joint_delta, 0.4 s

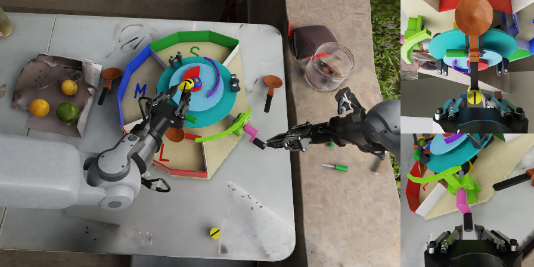R joints -130 -23 71 92 86 -24 -49, 438 -198 48, 5 75 -66, 71 -49 -51, 22. L joints 123 49 -76 -134 73 21 52, 512 23 197, 86 -37 -36, 40 92 1, 26. Camera 122 -27 896, 37 1 -93, 4 -100 0

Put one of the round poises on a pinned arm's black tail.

R500500500500500500500499 L510498504494514508507474
